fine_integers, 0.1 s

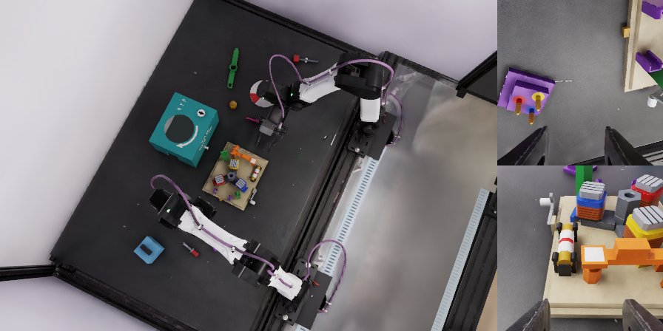R 299 -76 61, 2 93 -37, 100 -1 3, 41. L 347 222 122, -24 -17 -95, -13 -97 21, 32. Camera 192 275 1369, 9 -20 -98, -90 -43 0
29857,-7598,6127,-14790,-14953,-10426,4050,34737,22197,12225,29179,-2264,-3439,3167

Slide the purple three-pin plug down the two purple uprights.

29864,-7615,6135,-14794,-14943,-10414,3974,33549,23812,13637,28824,1821,-4012,3041
